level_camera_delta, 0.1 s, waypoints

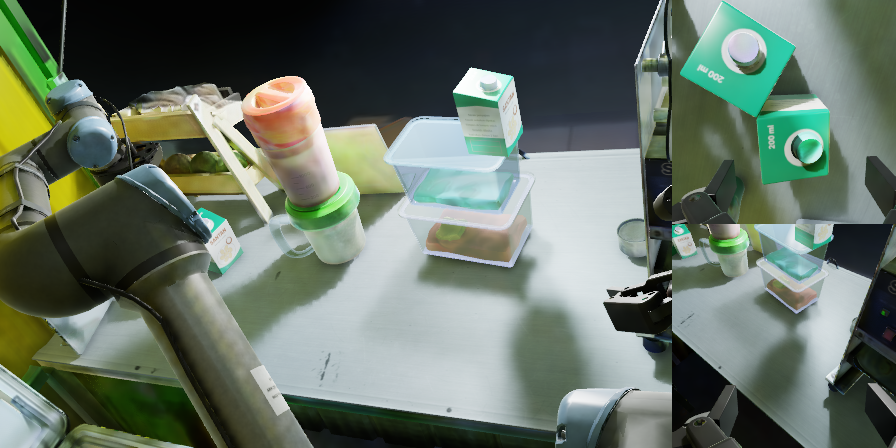R 142 509 461, -25 62 74, 95 0 32, 88. L -619 711 1051, 0 100 0, -8 0 -100, 88. Camera 866, -20 60 77, 95 32 0

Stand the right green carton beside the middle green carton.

R500500501500500500499 L500515500500500500500
